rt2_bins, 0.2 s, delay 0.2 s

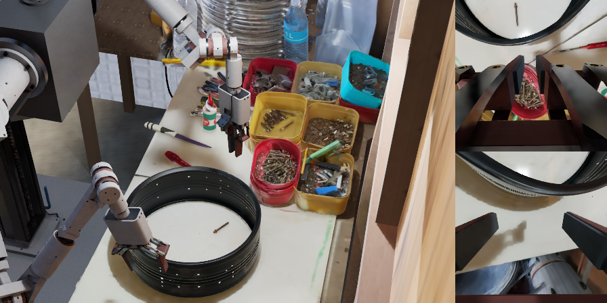R 389 -400 144, 26 1 -97, 97 -1 26, 78. L 505 -2 201, 4 -8 -100, -84 54 -8, 16. Camera 833 -1424 1559, -17 71 -68, 97 24 0

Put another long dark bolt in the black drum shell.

0 128 128 128 128 128 128 2 140 171 126 133 127 128 198
